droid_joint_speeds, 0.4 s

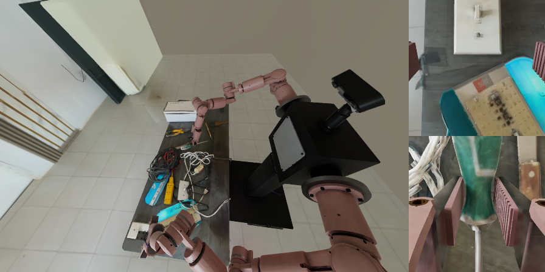R joints -25 85 59 -50 36 88 9, 543 -129 68, 24 12 -96, 45 -89 0, 24. L joints -132 -74 109 -83 -19 87 -32, 654 420 126, 50 0 -86, 0 -100 0, 80. Camera 390 376 865, 7 -60 -80, -99 -12 0

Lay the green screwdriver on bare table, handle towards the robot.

[-0.01, -0.22, -0.03, -0.29, 0.41, 0.19, -0.83, 0.92, 0.00, 0.00, 0.00, 0.00, 0.00, 0.00, 0.00, 0.00]
